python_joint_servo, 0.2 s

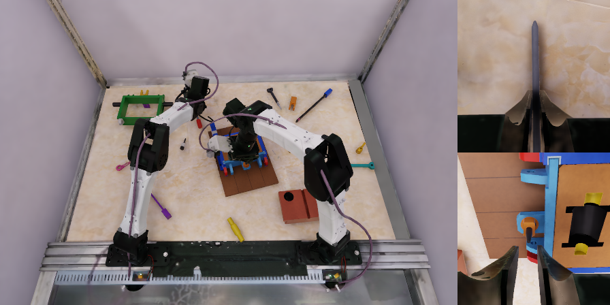R joints 40 113 97 -68 -11 -63, 298 -53 98, -6 24 -97, 98 22 0, 20. L joints -20 142 111 -11 -30 -21, 607 159 28, 78 25 -57, 27 -96 -4, 8. Camera -159 -17 945, 49 3 -87, 0 -100 -3
right.servo_j([0.695, 1.977, 1.694, -1.180, -0.198, -1.098])
right.gripper.move(0.020)
left.servo_j([-0.357, 2.472, 1.944, -0.196, -0.526, -0.373])
left.gripper.move(0.008)

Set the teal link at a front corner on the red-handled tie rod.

left.servo_j([-0.358, 2.458, 1.956, -0.161, -0.537, -0.377])
left.gripper.move(0.000)
